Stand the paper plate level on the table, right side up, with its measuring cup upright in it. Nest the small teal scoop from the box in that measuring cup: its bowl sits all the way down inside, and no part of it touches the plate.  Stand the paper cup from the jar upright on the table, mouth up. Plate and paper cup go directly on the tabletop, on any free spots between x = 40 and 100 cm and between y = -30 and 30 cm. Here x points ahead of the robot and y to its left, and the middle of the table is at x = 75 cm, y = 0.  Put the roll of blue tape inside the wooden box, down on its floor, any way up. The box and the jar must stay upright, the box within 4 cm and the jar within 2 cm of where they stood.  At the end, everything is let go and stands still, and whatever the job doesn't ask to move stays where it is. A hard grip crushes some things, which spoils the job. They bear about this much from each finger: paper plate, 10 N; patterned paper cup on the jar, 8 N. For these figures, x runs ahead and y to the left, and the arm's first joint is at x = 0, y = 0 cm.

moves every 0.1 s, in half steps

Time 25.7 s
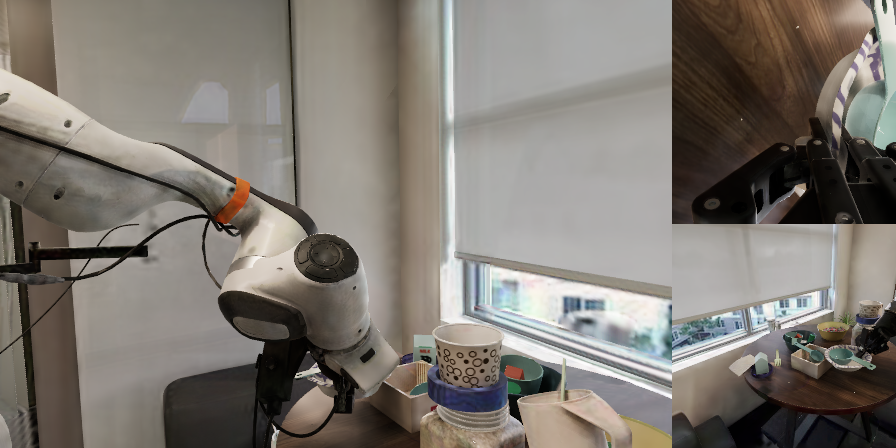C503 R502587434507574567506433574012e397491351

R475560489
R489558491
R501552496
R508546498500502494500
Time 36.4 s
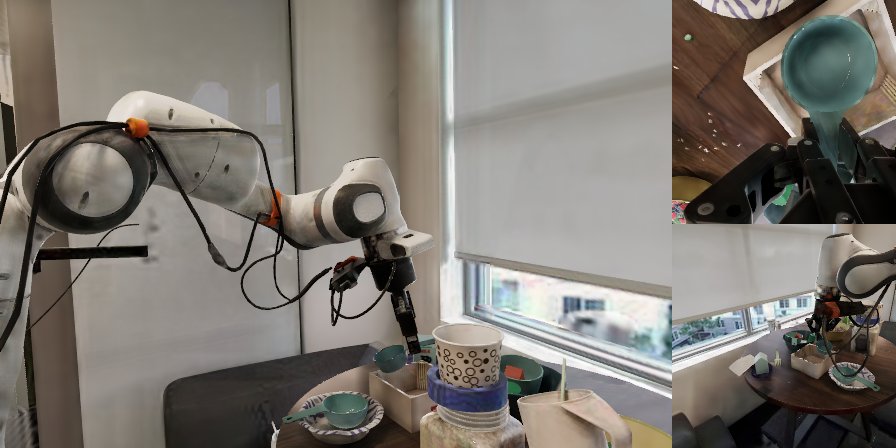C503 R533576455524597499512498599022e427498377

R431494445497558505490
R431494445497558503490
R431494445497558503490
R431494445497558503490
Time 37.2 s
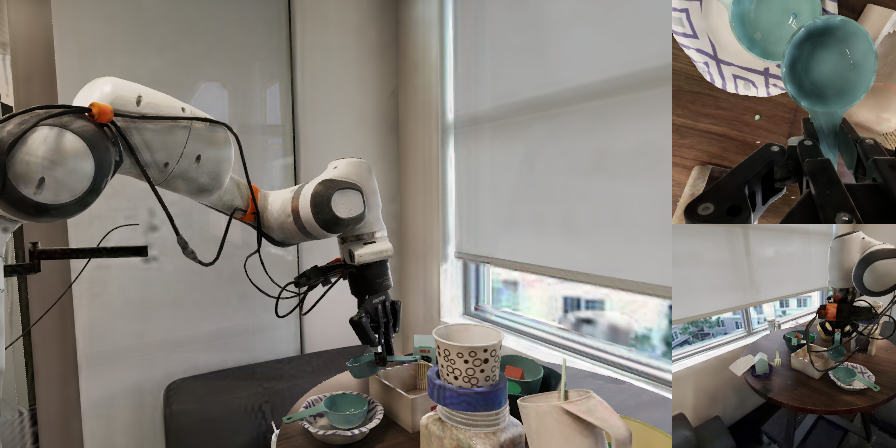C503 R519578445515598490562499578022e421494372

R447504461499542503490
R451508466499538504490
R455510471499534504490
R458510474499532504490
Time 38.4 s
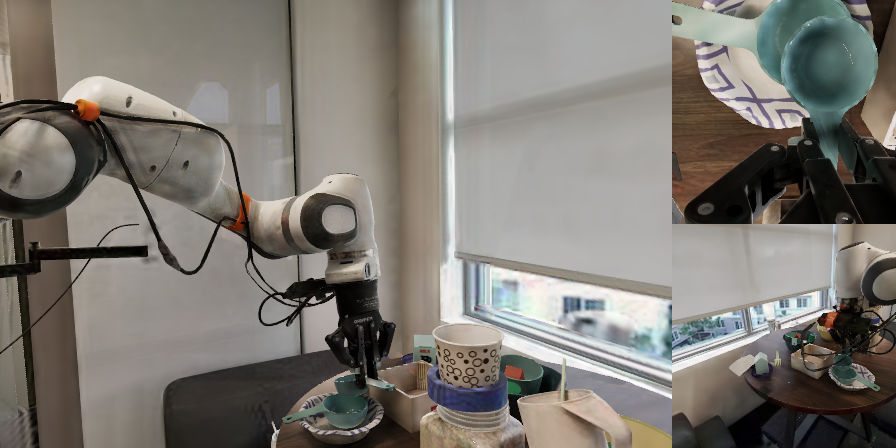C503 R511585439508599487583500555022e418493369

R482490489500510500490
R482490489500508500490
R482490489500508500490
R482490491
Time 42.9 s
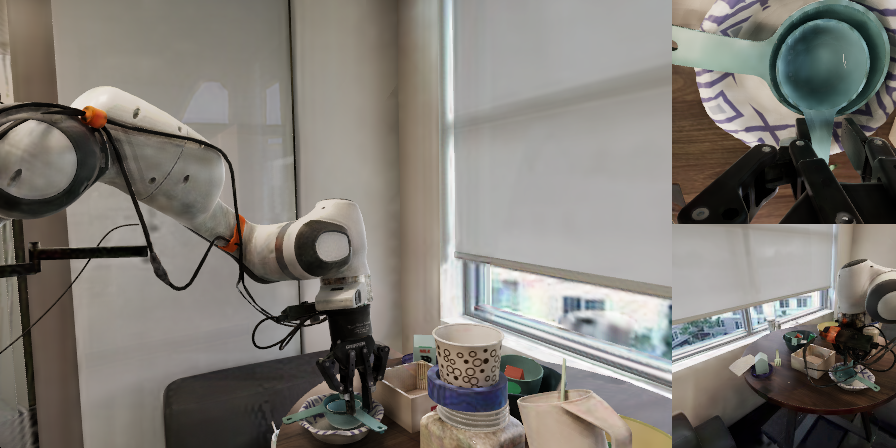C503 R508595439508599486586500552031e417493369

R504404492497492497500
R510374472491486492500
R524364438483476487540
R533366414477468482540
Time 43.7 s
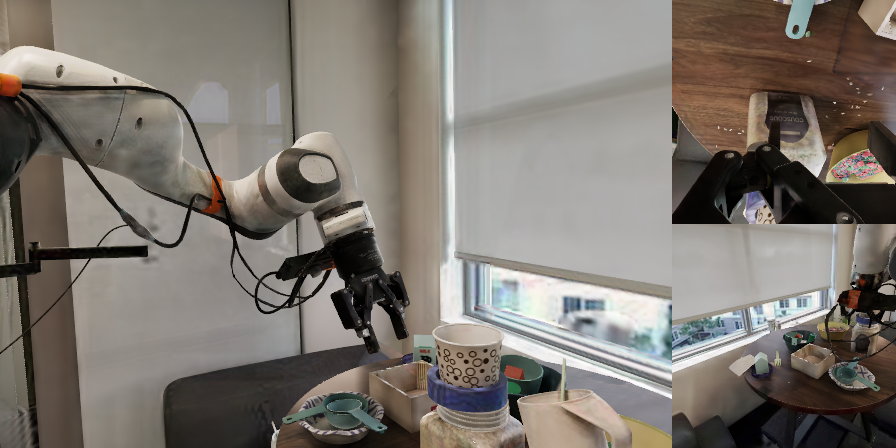C503 R519563423531592476571494570067e408491360

R539390386470458480521
R536392385470458480512
R528412405476464485500
R521430422481468487500
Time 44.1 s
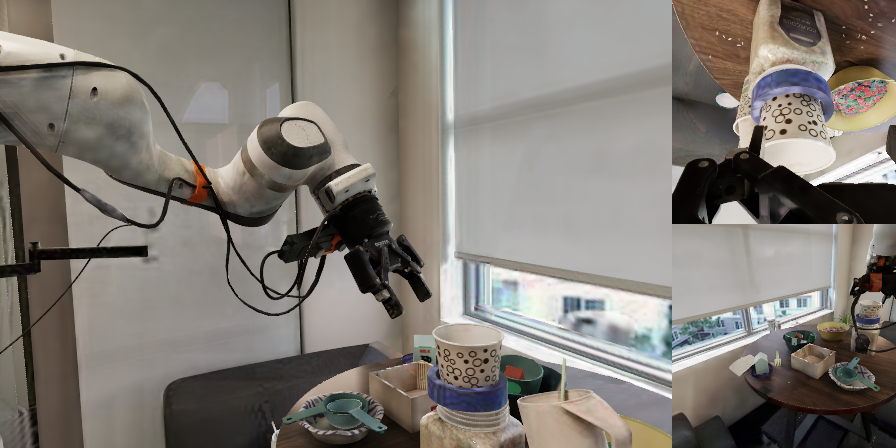C503 R528545405548582469556498583089e400491353

R510462453489476493500
R502484474493484498500
R496498487496490501500
R498502492497492503500
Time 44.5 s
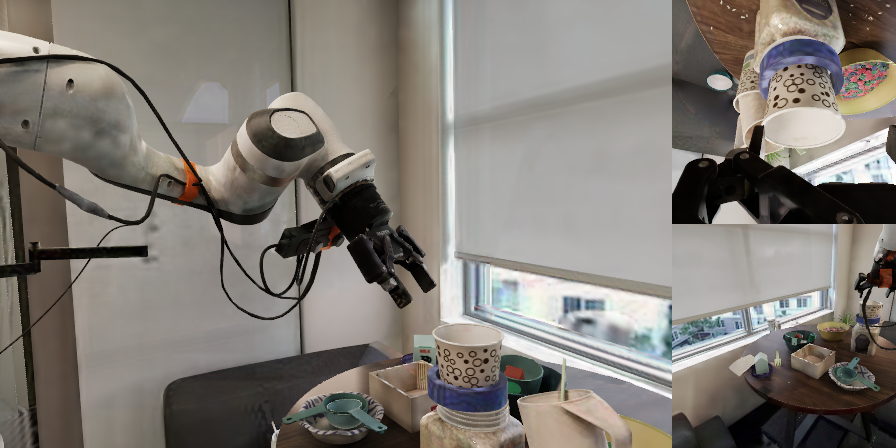C503 R529541401552580469551499586089e397491351

R498500492497492503500
R498498492499492503500
R498498492
R498498494
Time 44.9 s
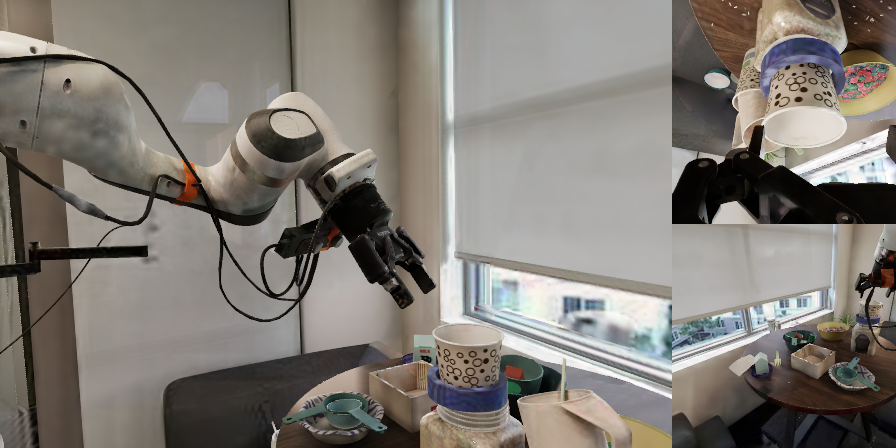C503 R529541400553580470549501587089e397491350

R497500497
hold
R497502505
R497502505
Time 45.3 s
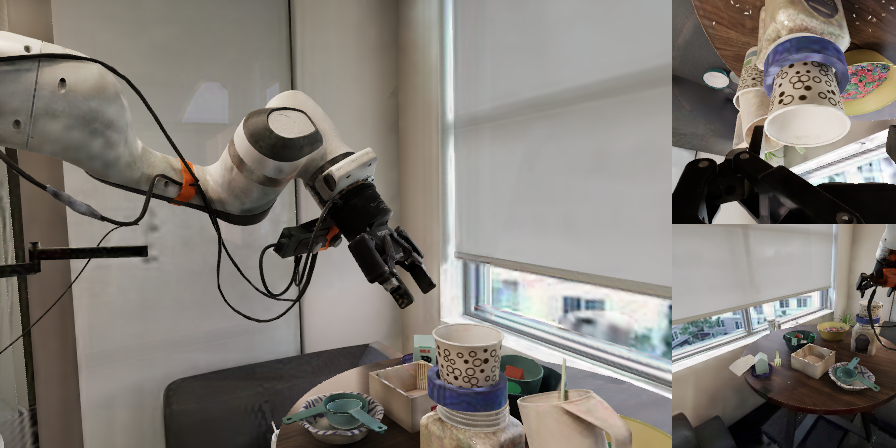C503 R529541400553580470548501588089e396491350

R497502505
R499502504
R499502504
hold
hold
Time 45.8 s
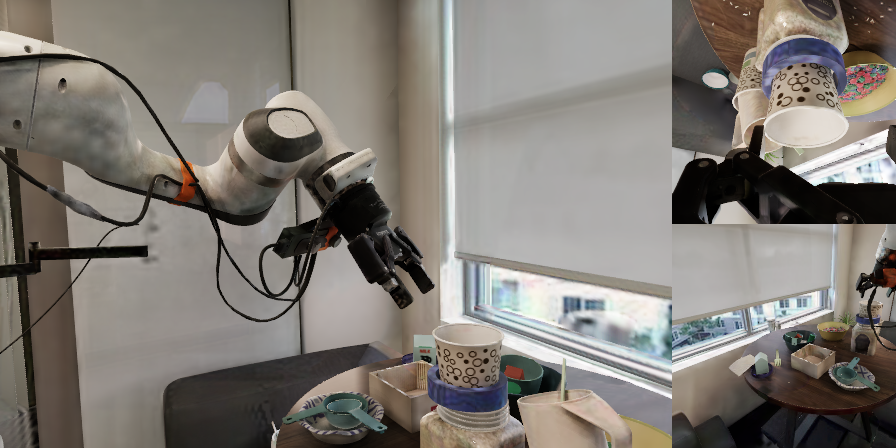C503 R529541400553580471548501588089e396491349

hold
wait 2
R503510497496502493500
R504522494491502486500
R508538487485502473500
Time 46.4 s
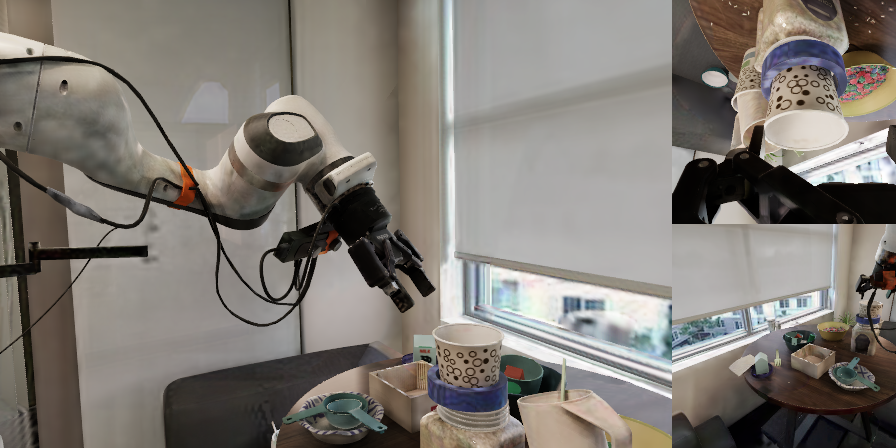C503 R529543400555578470548501588089e396491350

R509550482480502464500
R518558473484502471500
R531558465491502480500
R545552458496502489500
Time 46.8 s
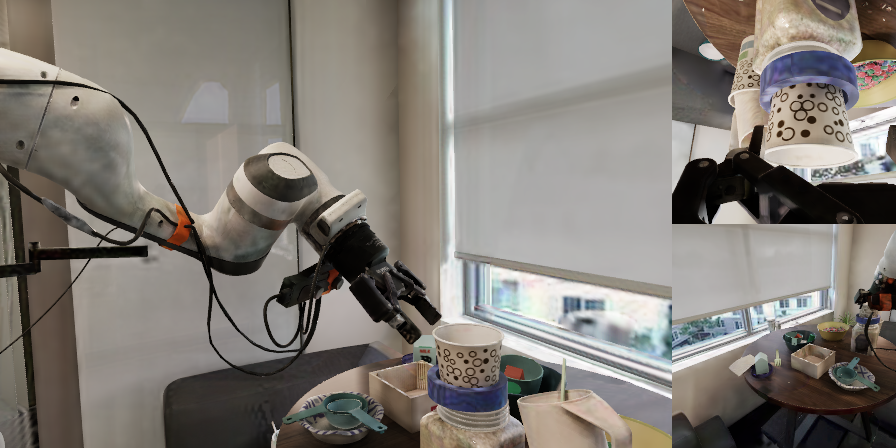C503 R532553398563569465548501588089e396491350

R557550456498502492500
R556542465498502494500
R550536473498502494500
R535522484498502494500
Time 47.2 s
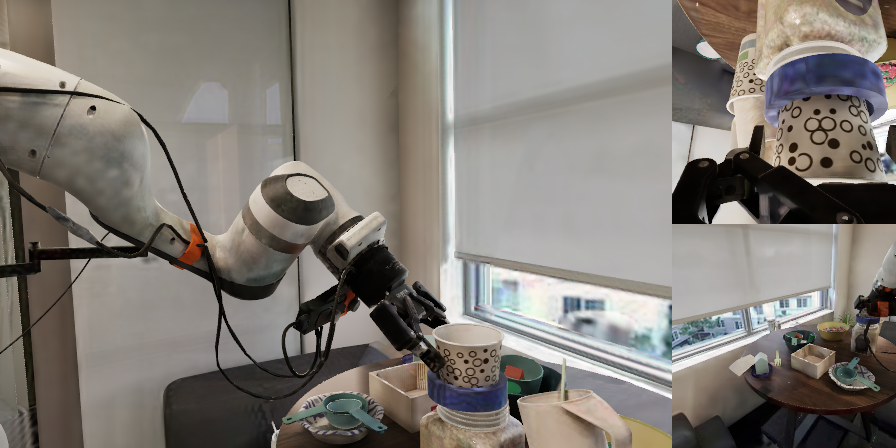C503 R538559393563569465548501588089e398491351

R525510492498502494500
R515500495496502495500
R513496496496502495500
R513496494498502494493
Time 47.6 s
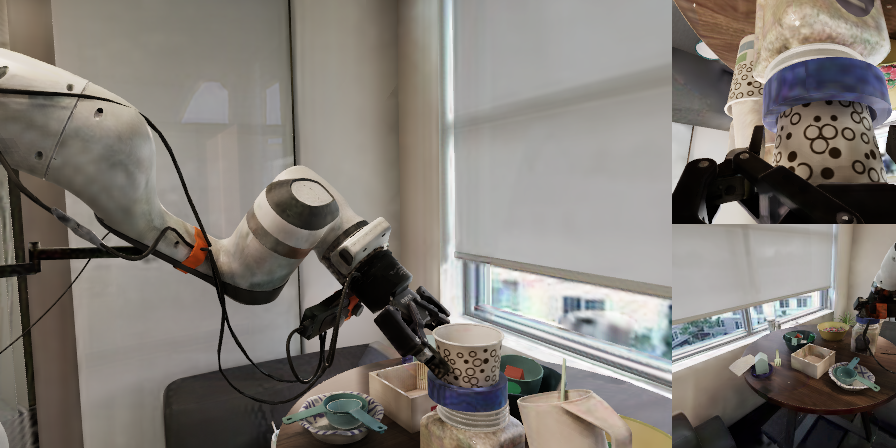C503 R539560393563569465548501588088e399491352

R513496496498502494493
R511498496498502494494
R508498498
R504500501
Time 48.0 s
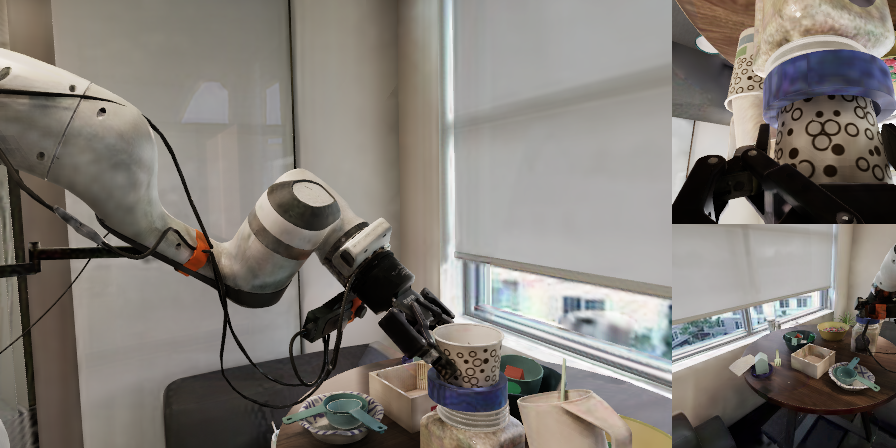C503 R540560392565567464548501588081e400491353

hold
hold
hold
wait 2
R502488499
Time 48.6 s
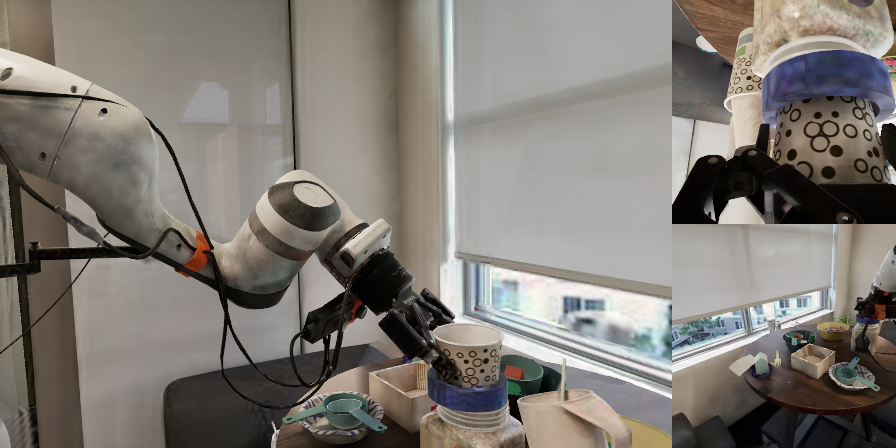C503 R540560392565567464548500587081e400491353

R502478499
R500454500
R497436499
R492412496
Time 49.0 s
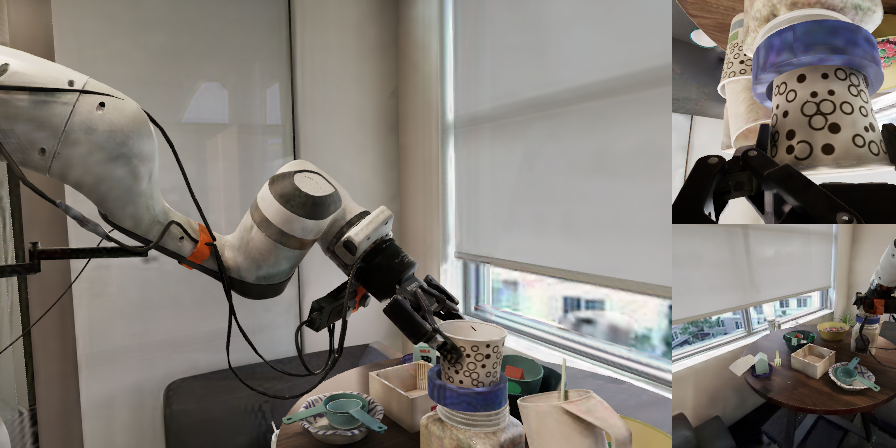C503 R542555393567566464548498588081e400491353

R485394494498500507500
R482400495496500508500
R480414496496500508500
R480452496497500509500
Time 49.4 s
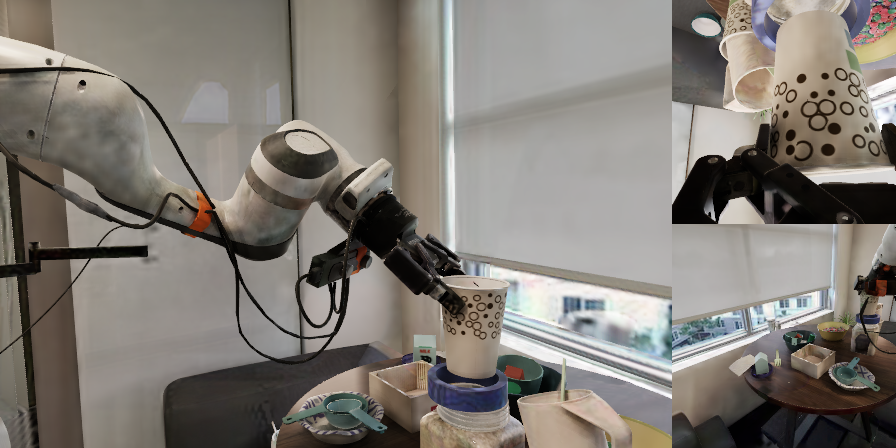C503 R543539392567564464549498587081e398491352

R480480496497500509500
R480498496499498509500
R480504498499498509500
R480504498499498509500
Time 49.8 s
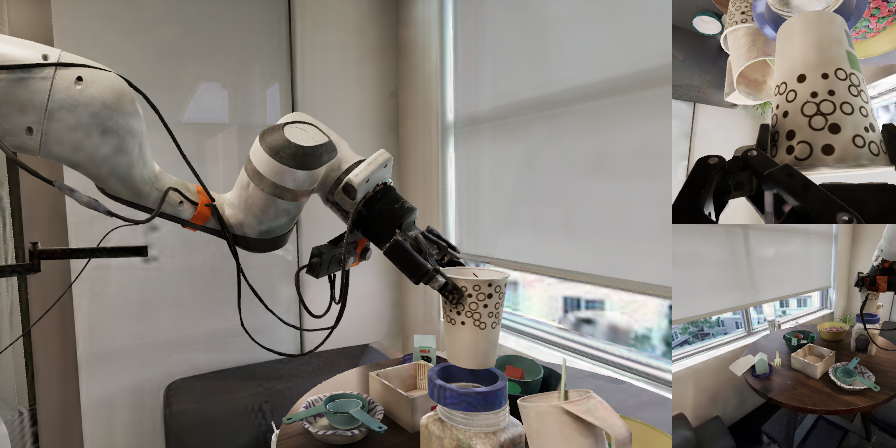C503 R543537392567564463549498587081e398491352

R480504498499498509500
R482502497499500509500
R487498498
R491496499
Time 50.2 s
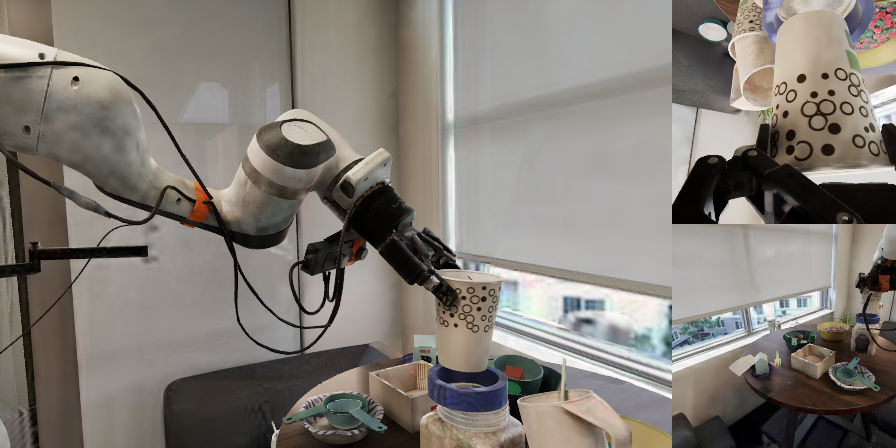C503 R541538392565567463549501587081e397491352

hold
hold
hold
R504502499
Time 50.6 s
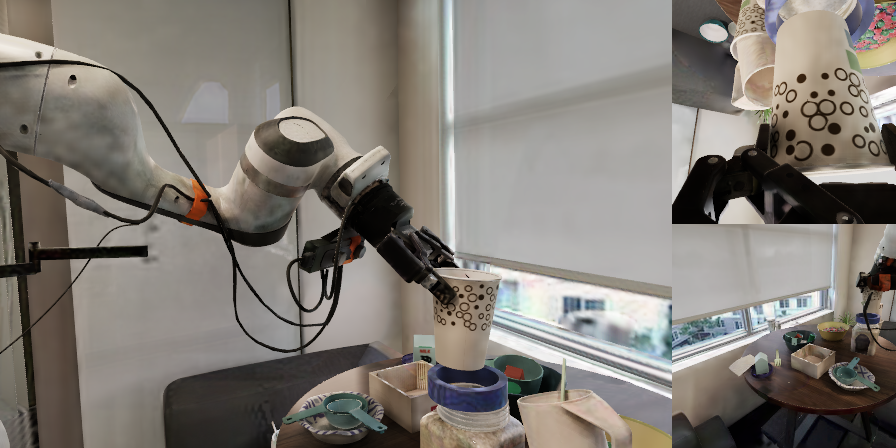C503 R540537392564567463549501587081e397491352

hold
hold
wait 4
R476502510
R449502519500498500500
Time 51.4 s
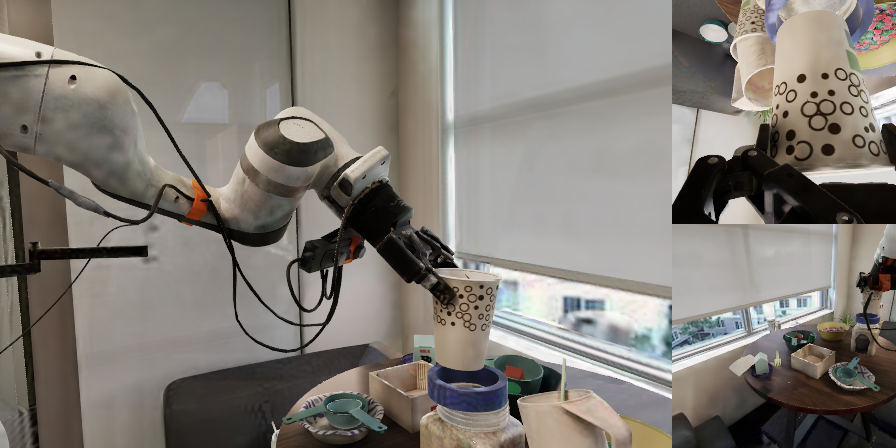C503 R540537393564567463549501587081e396491351

R421502524
R401500524501496497500
R389500522
R411502510
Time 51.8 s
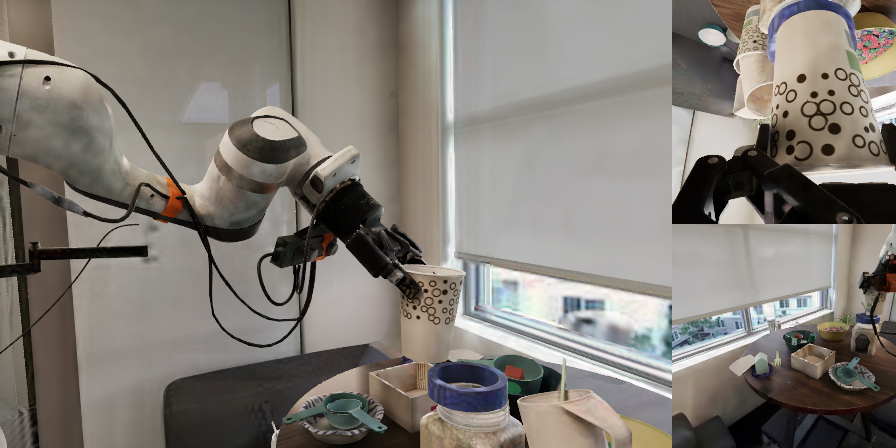C503 R529537398565568465546502589081e391492348

R410508508503500495500
R408512509
R401516513501500497500
R413540510
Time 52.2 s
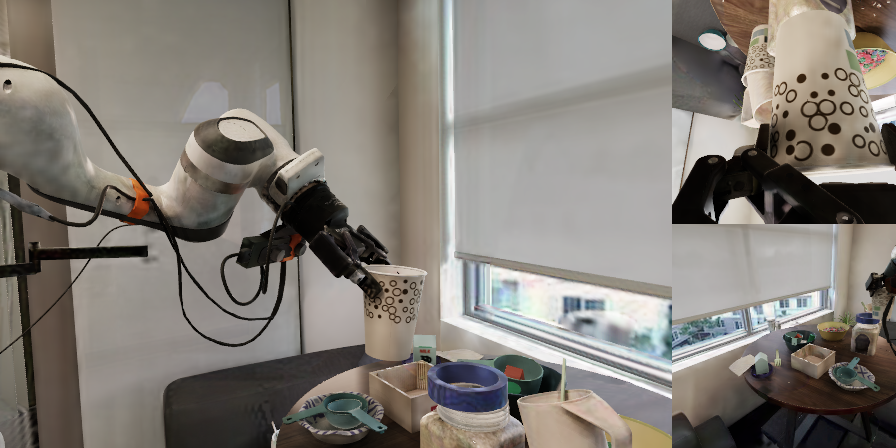C503 R517537401565568466544503590081e384494344

R428564505503498495500
R447576498
R463588495503498495500
R474594498504496494500
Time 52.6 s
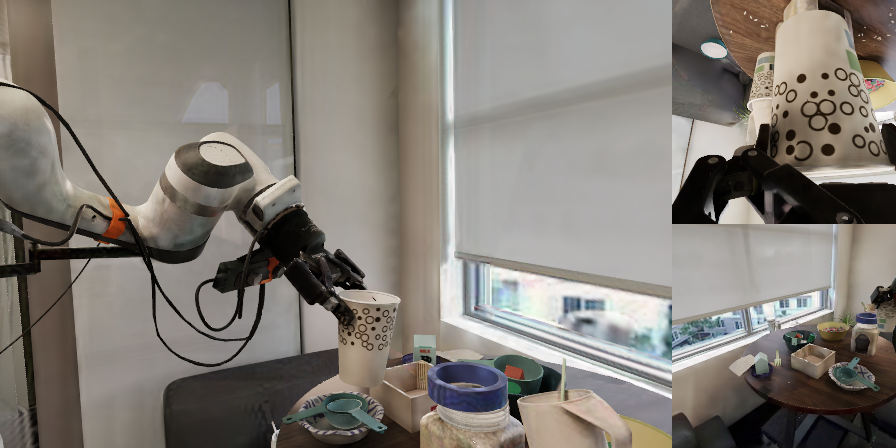C503 R509548402564569467543504590081e380495342

R480598498504494492500
R488572496503496491500
R492570494503496491500
R494574494503498491500
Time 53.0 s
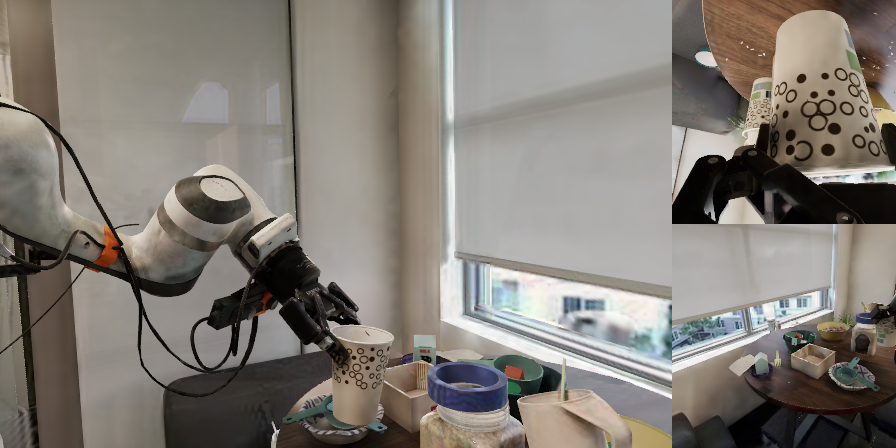C503 R507560403565569469540503591081e380495341

R496586493503498491500
R498568492501500491500
R501574491501500491500
R504576494501500491500
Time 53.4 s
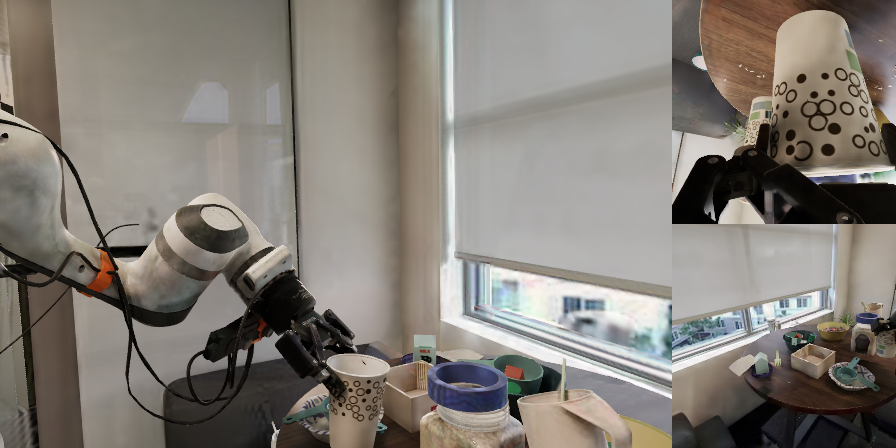C503 R506570403565569469540503592081e380495342

R505578496501500491500
R505566496502500493500
R506558498502500493500
R506548498504500492500
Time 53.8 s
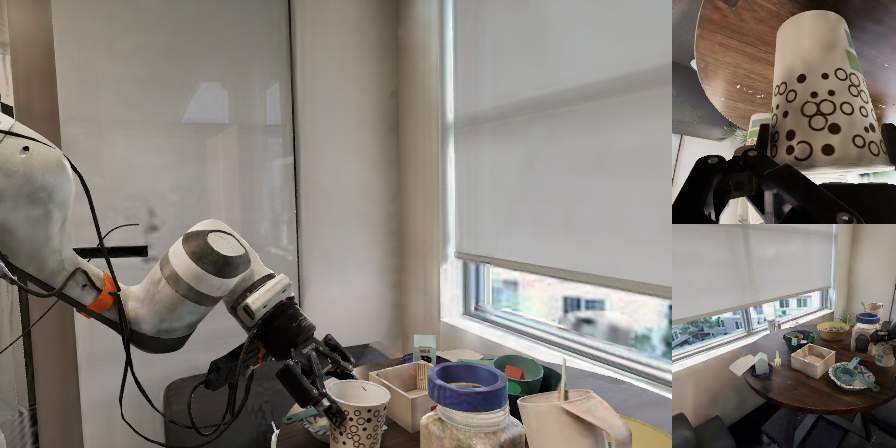C503 R506580403566568469539503592081e382494345

R506544498504502494500
R506540498503502495500
R506536498503500495500
R506530498503500495500
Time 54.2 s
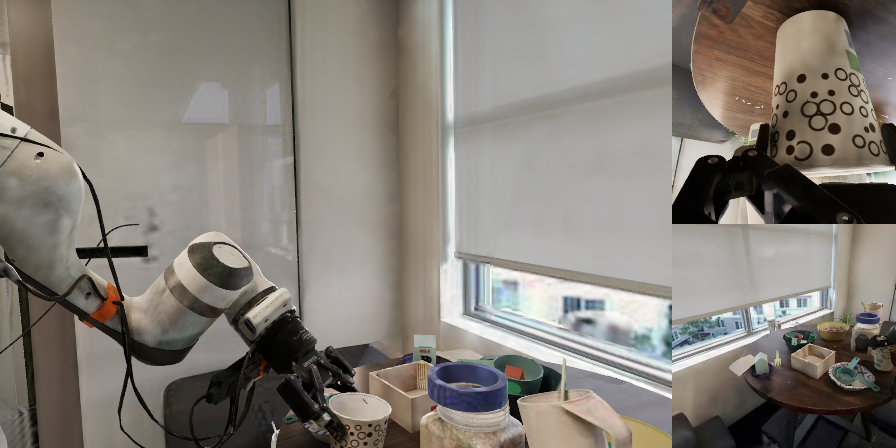C503 R506584403566568469540503592081e384494347

R506528498503500495500
R503528497503500495500
R504528499504500492500
R503526497504500494500
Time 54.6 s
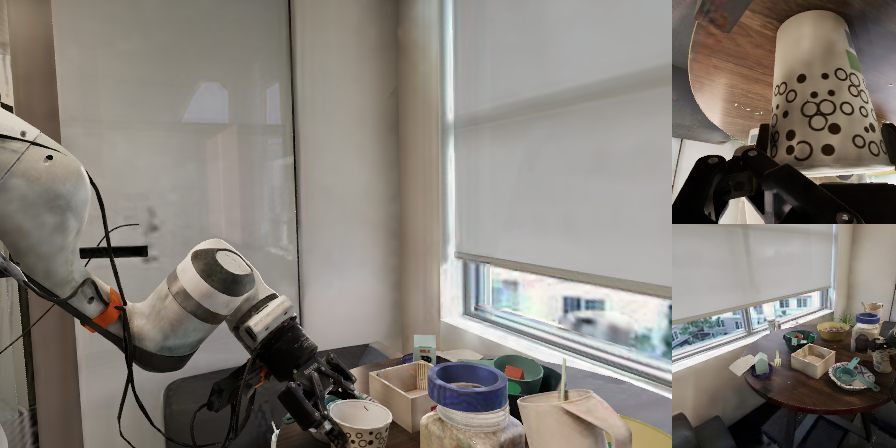C503 R507587403566568469540503592081e385493348

R503522497503500495500
R501516497
R501514497503500495500
R501512497503500495500
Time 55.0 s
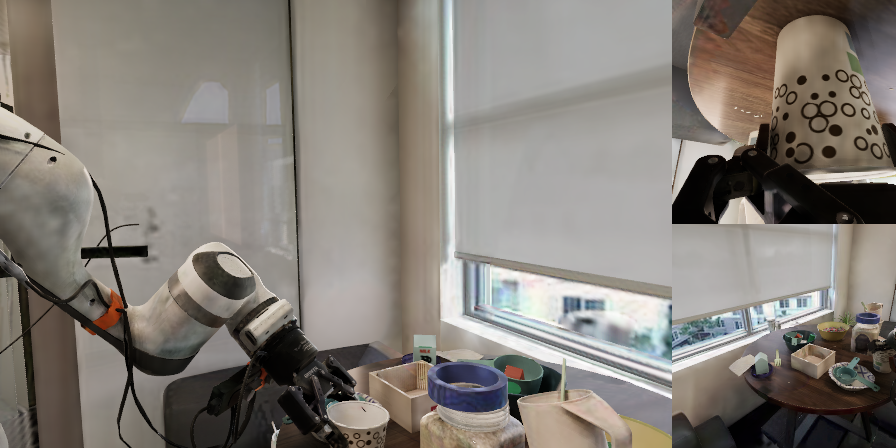C503 R507588403566568469540503592081e386493349

R503512497503500495507
R501510497503500495507
R501508497503500497506
hold
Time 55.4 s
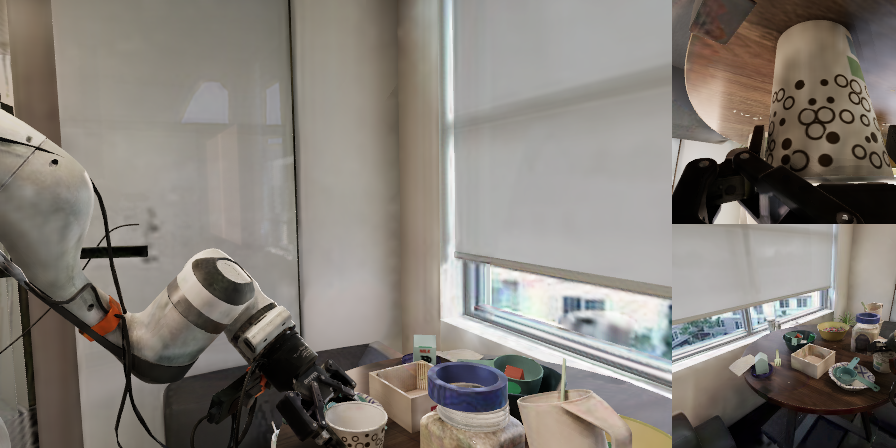C503 R507590402568567470540501592088e385493350

hold
hold
R500496500
R500496500
R500496500
R500496500
R500496500
R500496500
R500496500
R500496500
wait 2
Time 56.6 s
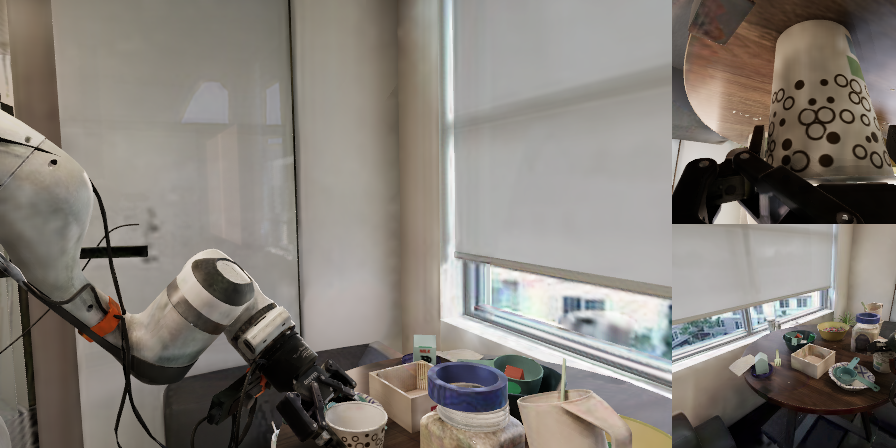C503 R507590402568567470540500592088e385493349

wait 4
R485486505
R470474512
R447454519
R427438522
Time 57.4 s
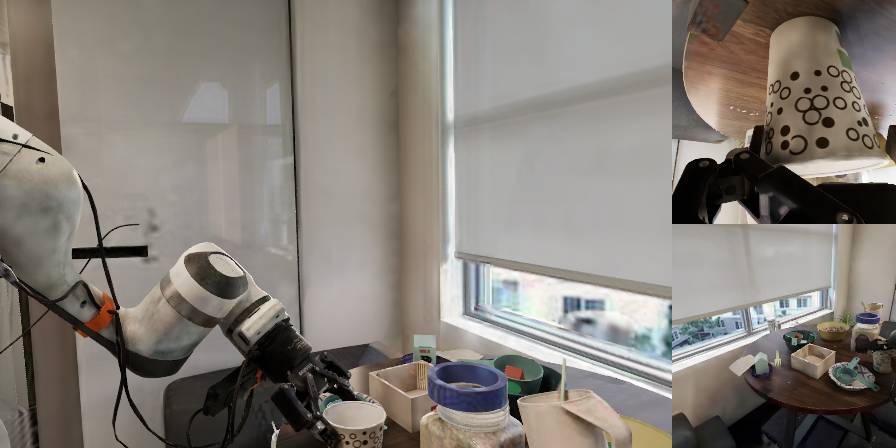C503 R504586405569567471540499592088e382494347

R416428521
R414422520
R459418509501498516500
R504414499505496528500
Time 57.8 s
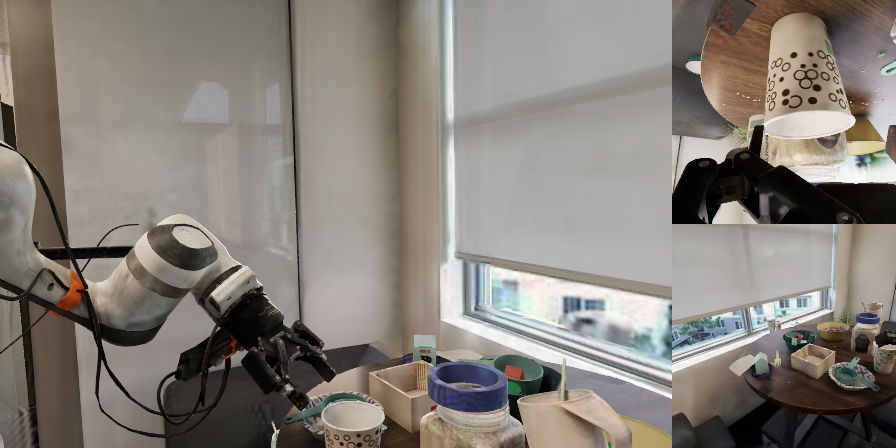C503 R495574408568568472539498592088e375497340

R554412491510494543500
R585412489512492551500
R594430492510492551500
R594452503510492549500
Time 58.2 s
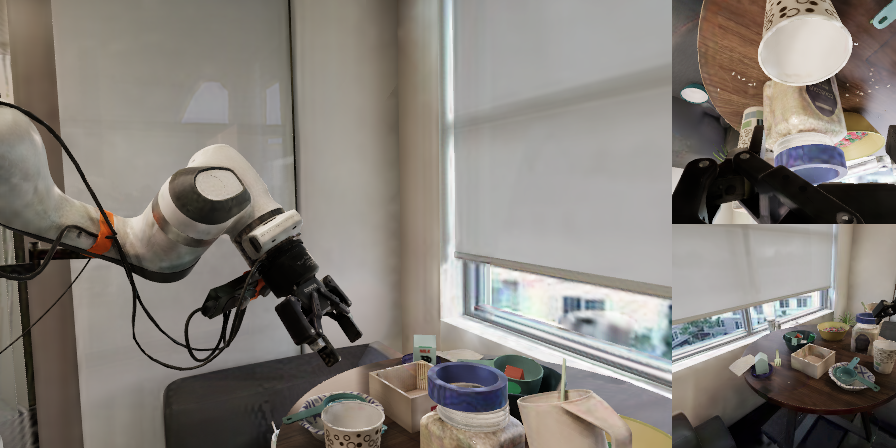C503 R506559404555581481536497593088e379496339

R588470511507492546500
R587488516505492542500
R592496516505492541500
R595500515505492541500
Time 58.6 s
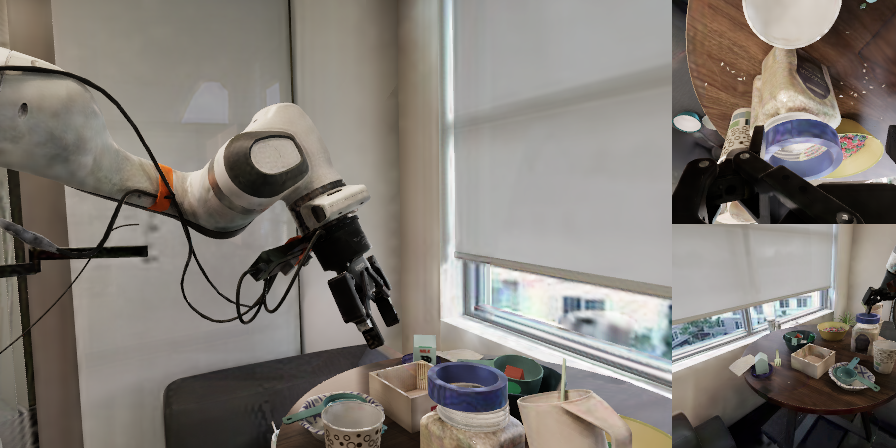C503 R517555403543589487534498594088e390493343

R570504515502494533500
R573508516504494530460
R569510517503494528460
R566510514503494528460
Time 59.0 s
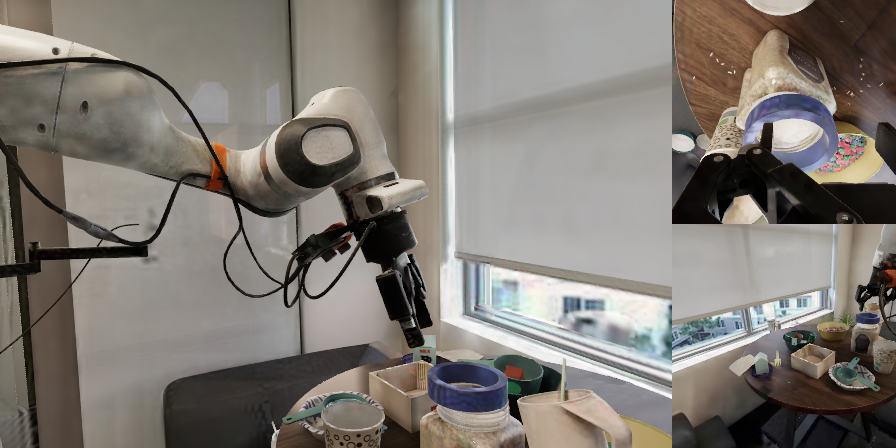C503 R530554402531595491532498595072e403491351

R563510513502494527460
R555510514501494523466
R537510517500496519475
R528510516501496516484
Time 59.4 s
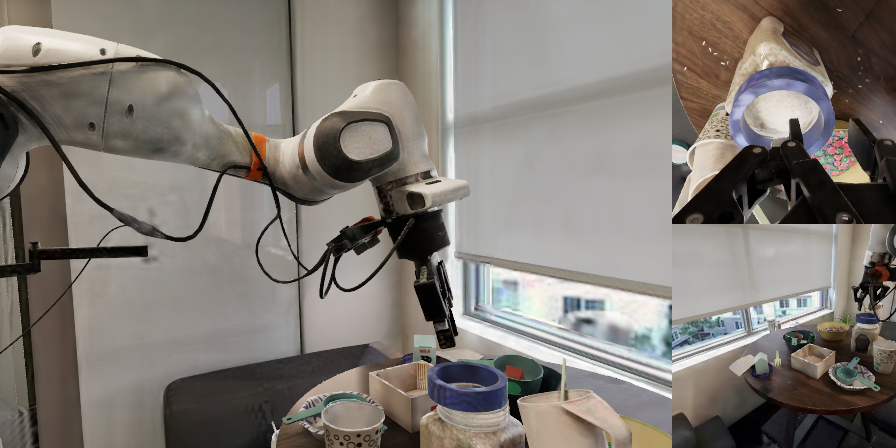C503 R537554402525597493531499595041e411491356

R522508516501496516493
R521508512501496516500
R520508510501496515500
R522510510501496515500
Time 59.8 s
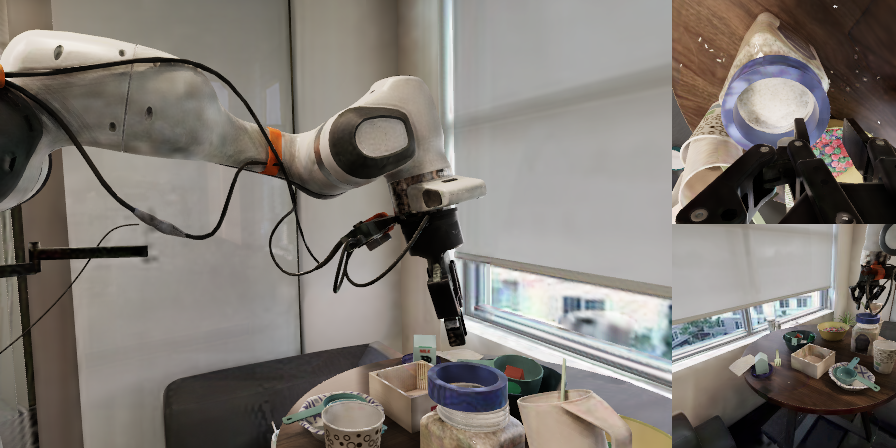C503 R540554402521598494531499595033e416492359

R520512510501496515500
R520512510501496515500
R516512510500496513500
R509512510501498510500
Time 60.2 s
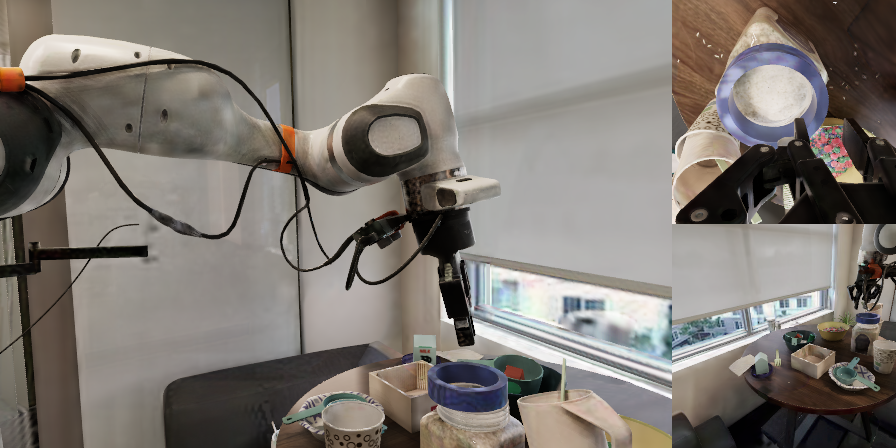C503 R543554402519598495530499595033e419493361

R504512511501498510500
R499512511501498510500
R497512511501498510500
R497512509499496511500
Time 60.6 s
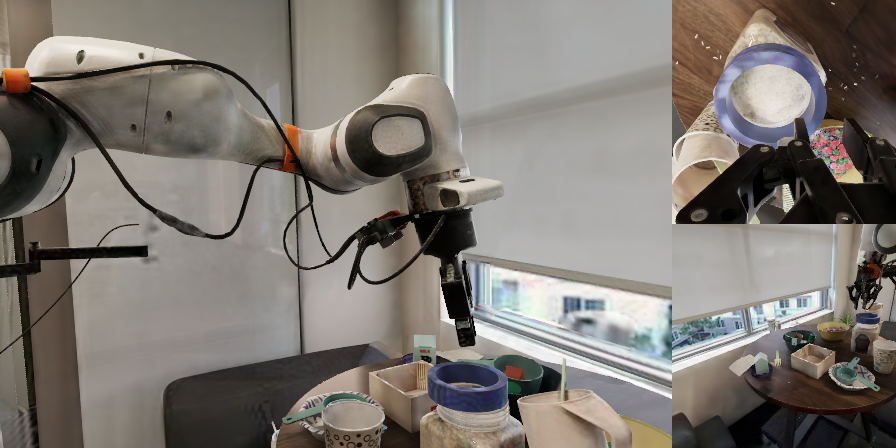C503 R543554402518598495530499595033e420493362

R501510508498498507500
R504506505
R503504503
hold
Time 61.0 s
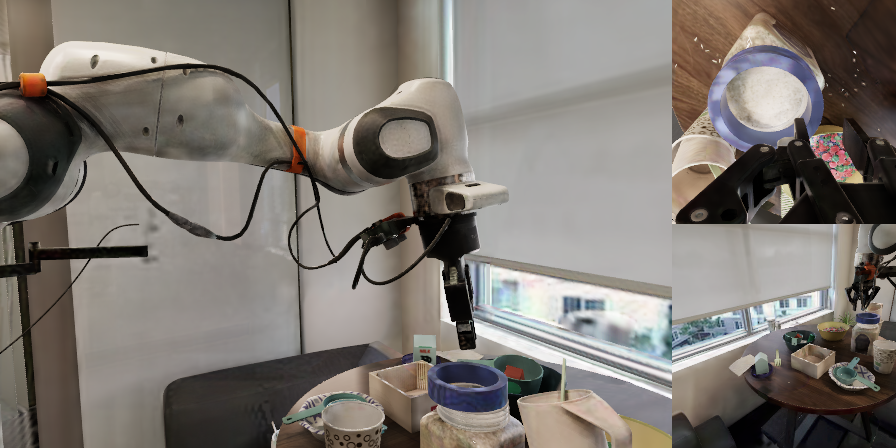C503 R544555403515599494529501596033e422494364

hold
R496496499
R496498499
R496498499
R496500499
R496500499
R496500499
R496500499
R494510500504500507500
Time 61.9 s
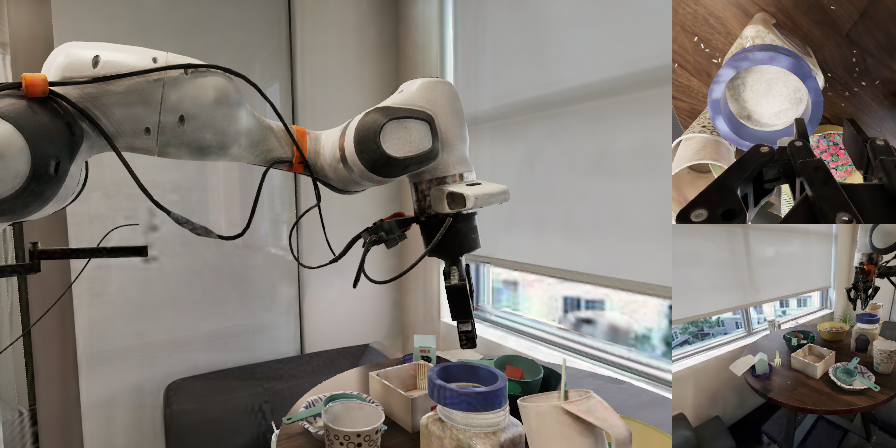C503 R544555403515599494529501596033e422494364

R494520500507500515500
R496538501506500517500
R504552501505500515500
R511552501501500510500
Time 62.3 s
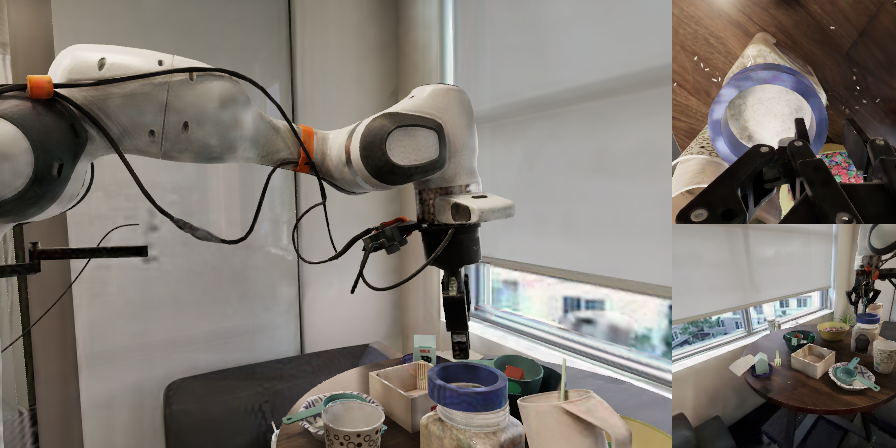C503 R541560403507600498529500596033e424494364

R513548500500500506500
R513532500
R511520501
R510512499
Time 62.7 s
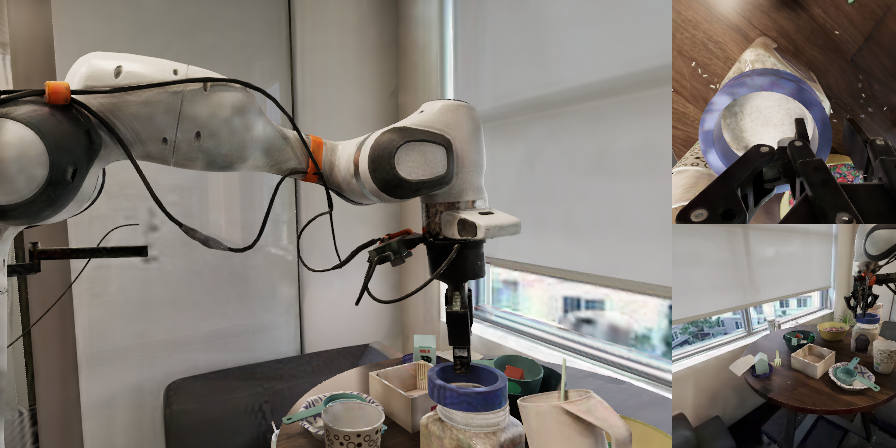C503 R542564403504600497529501596033e426495366

R510508499
R510508499502500499466
R510508499502500499466
R510508499502500499469
